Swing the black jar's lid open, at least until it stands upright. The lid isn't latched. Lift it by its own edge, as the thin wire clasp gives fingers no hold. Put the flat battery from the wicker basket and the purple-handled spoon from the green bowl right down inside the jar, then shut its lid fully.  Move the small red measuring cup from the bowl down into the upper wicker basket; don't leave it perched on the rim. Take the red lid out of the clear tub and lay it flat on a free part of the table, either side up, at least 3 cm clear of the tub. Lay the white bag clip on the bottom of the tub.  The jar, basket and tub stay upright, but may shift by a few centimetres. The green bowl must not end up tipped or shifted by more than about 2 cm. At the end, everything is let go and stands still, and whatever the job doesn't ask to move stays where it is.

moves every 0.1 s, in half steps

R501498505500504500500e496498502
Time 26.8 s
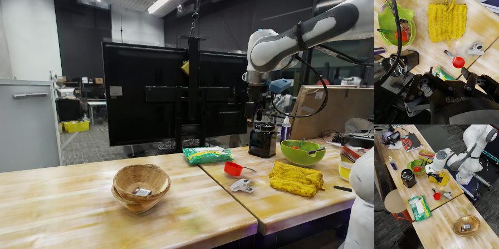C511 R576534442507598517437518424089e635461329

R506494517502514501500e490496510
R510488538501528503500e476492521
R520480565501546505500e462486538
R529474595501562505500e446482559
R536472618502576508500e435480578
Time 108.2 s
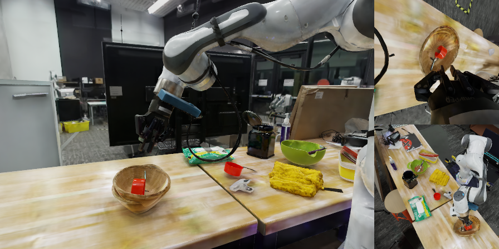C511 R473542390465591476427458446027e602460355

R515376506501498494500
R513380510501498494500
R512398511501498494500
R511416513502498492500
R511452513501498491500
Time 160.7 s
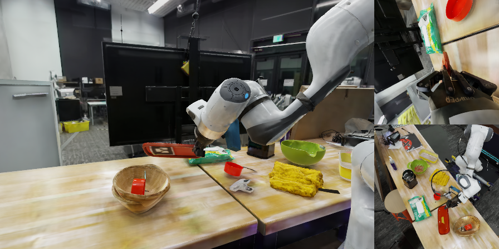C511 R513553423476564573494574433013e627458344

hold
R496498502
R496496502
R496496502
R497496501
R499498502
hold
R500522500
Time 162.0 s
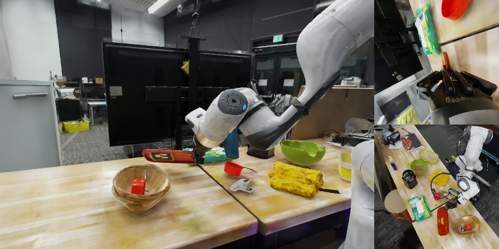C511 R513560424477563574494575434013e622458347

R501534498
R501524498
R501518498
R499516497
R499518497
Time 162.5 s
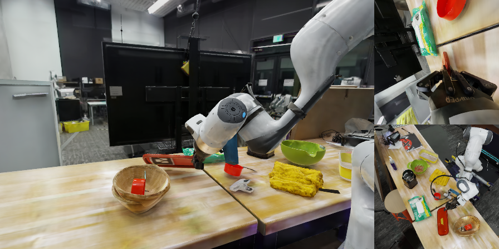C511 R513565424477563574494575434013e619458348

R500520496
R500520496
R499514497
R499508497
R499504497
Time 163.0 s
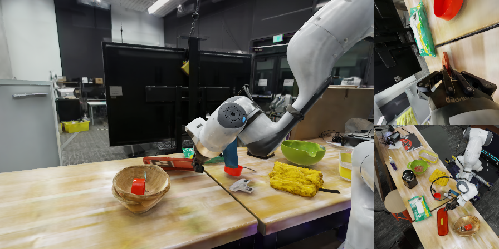C511 R513568424477563574494575434013e617458349

R499502497
R500502496
R500502496
R500502496
hold
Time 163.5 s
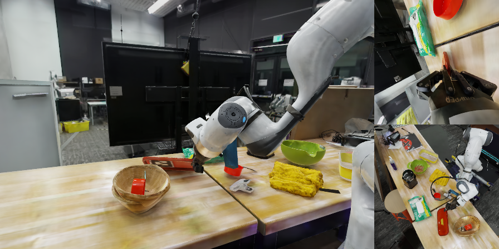C511 R512568424476564573494574434013e617458349

hold
hold
hold
hold
R503502499500500500530
R503502499500500500530
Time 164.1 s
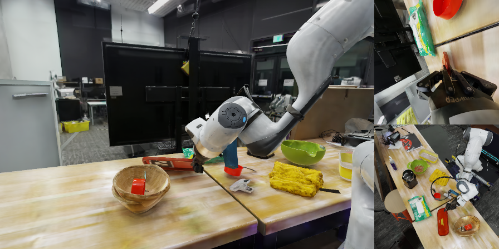C511 R512568424476564573494574434017e617458349

R503502499500500500530
R503500499500500500521
R503500499500502500511
hold
hold
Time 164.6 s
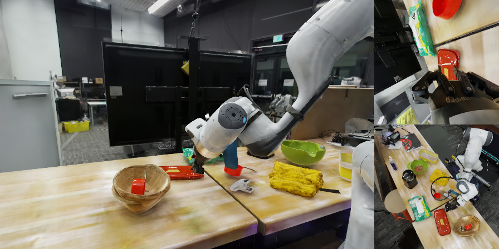C511 R512568423476564573494574433043e616458349

hold
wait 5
R501514494
R501528487
R500538479
R497544473
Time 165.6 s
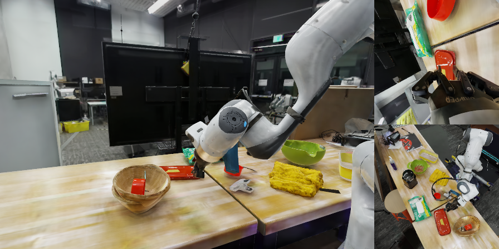C511 R513572421477564573493574433043e615458349

R494538467
R491532460
R488518456
R488508452
R496472454500502500500
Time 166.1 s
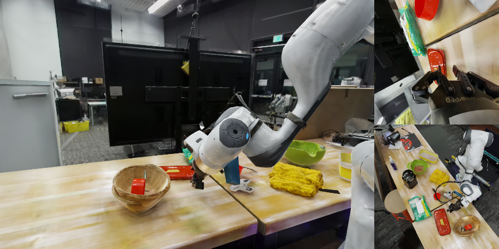C511 R512577413477564573493574433043e613458349

R504440456498508499500
R529430466492520498500
R552432474487530495500
R568450481483536493500
R577468486479538493500
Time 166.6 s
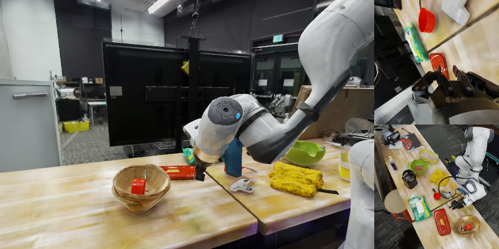C511 R516568408489569572482570430043e620458345

R577480486474538492500
R577484486469538494500
R574484487465536496500
R572482491464534498500
R569480491461530500500
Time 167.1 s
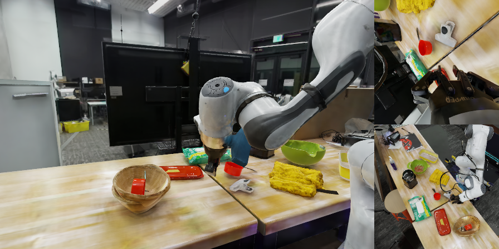C511 R531566406509581558463557427043e628458342

R566480489459528504500
R564478488457524507500
R565478487455522511500
R566480485453520514500
R563482483455516518500
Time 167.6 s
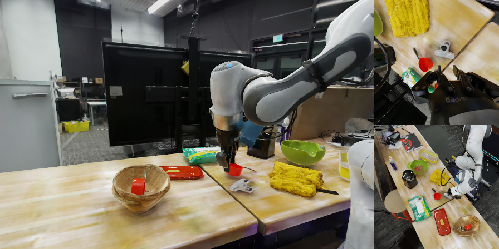C511 R545564406515594530444533424043e639460342

R547488483466510515500
R540490482470506515500
R534492480473504515500
R533492482473502515500
R529492486476502514500
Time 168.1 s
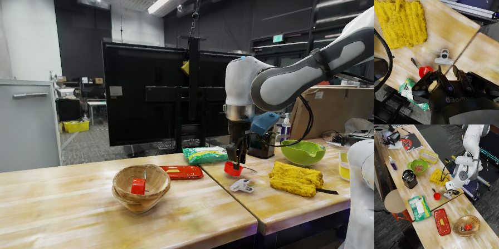C511 R553562404509599514436516425043e649463341

R521494487481500512500
R519494488482498511500
R518496489482498511500
R519494490482500511500
R520494493481500512500
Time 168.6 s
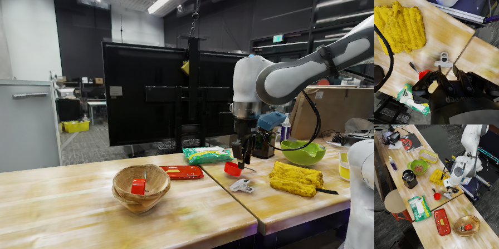C511 R556562403504600506433507426043e654466341

R516494493485498510500
R510496494489496507500
R506496494492496507500
R503498495493496505500
R503498495494496503500
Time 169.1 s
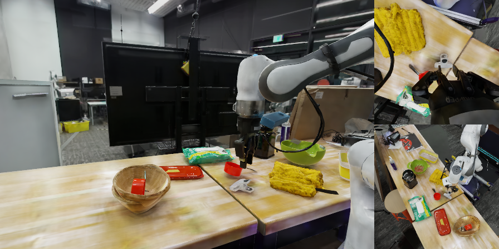C511 R557561403502600502433503426043e656467340

R502498497495496504500
R502498497495496504500
hold
hold
hold
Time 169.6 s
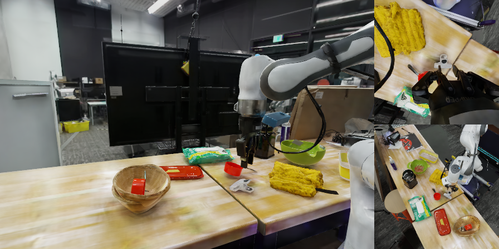C511 R558561403500600500434500425043e657467340

hold
hold
hold
R500528500500500500508
R503556499500500500508
R502554501500502500507
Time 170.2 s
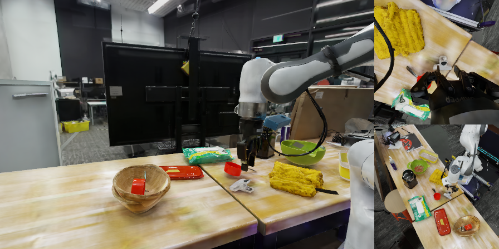C511 R559564401500600498434499425051e657467341

R500564504
R497562510
R497562514
R498556515
R499544518507500500500
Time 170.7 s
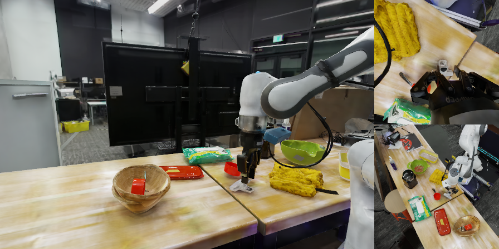C511 R559574400499600496434497425051e655466342

R500536521507498500500
R500532521507498500500
R500530521507498500500
R500528521508500498500
R500528521508500498500
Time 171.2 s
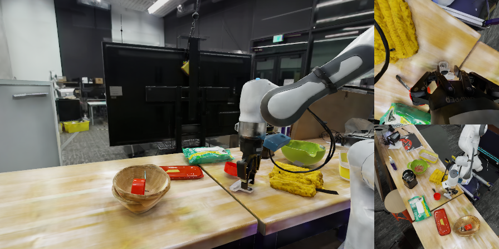C511 R559579399499600496434497425051e653465343

R500528521508500498500
R501524522507500500500
R501518522507500500500
R501512522507500500500
R500510521507498500500
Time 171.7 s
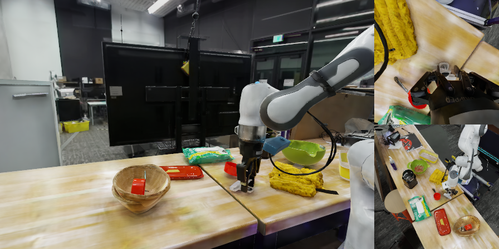C511 R559581400499600497434497425051e651464344

R500508521507498500500
R502508517
R500506512
R500504507
R501500505
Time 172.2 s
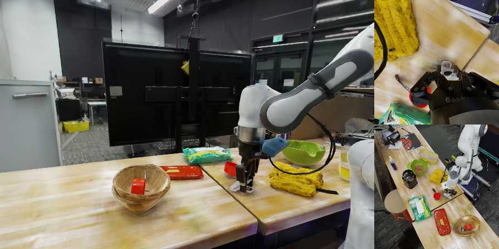C511 R559582402499600499435499424051e650464345

hold
hold
hold
hold
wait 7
R498498499500502500460
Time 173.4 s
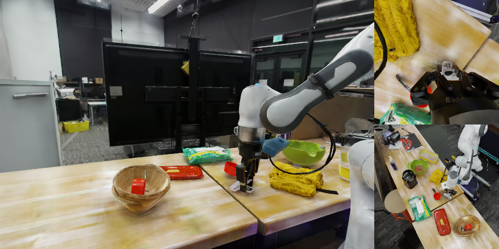C511 R559582402499600500434499425050e650464345

R499498497500502500460
R499498497500500500460
R499500497501500498463
R501500498501500498468
R501500498499500497468
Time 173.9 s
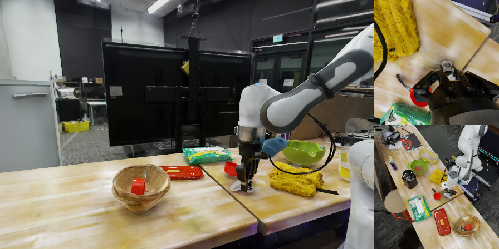C511 R559582402499600500434499425033e650464345

R501500498499500497468
hold
hold
hold
hold
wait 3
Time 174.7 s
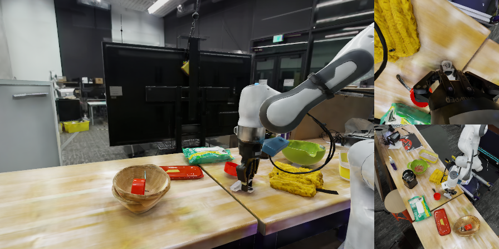C511 R559582402500600500434500425033e650464345

hold
R498474499
R498446499
R498410499
R496384495
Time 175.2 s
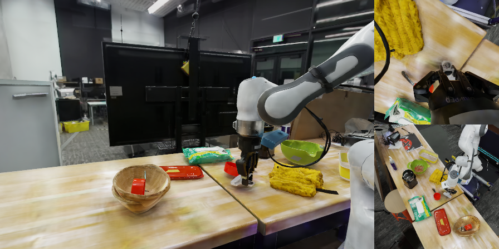C511 R559577403503600500434502425033e651464344

R496384491499500506490
R496396486498500508490
R496434484495500509490
R496466484496500507490
R496488484494500506490
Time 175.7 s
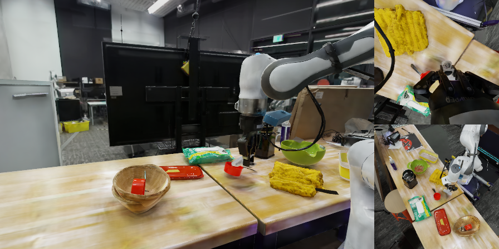C511 R560560404502600502434503425032e658468340

R496498484495500504490
R493500484495500504490
R493500484495500504490
R495500488495500504490
R498500492
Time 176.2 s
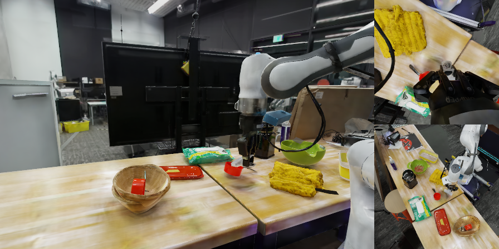C511 R559560403501600500434501425032e658468340

R500500496
hold
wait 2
R503502499
R503504499
hold
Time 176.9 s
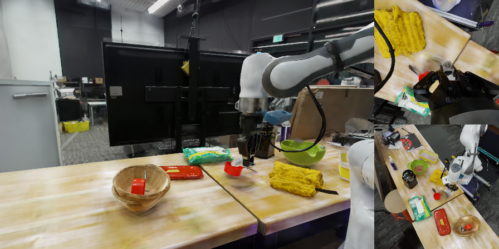C511 R559559402500600500434500425032e659468340

hold
hold
hold
hold
R501500505500504500490e499500497
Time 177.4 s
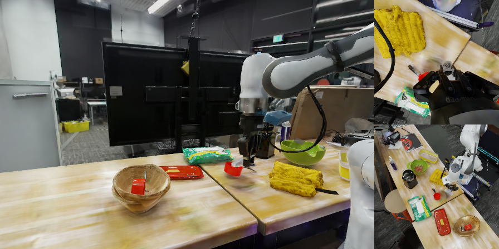C511 R559560402500600499434500425032e659468340

R507498516500512500490e493498492
R516496532502526501490e487494483
R530492552503542499490e475490472
R542488572503558499490e463486465
R552484590504572498490e448480458
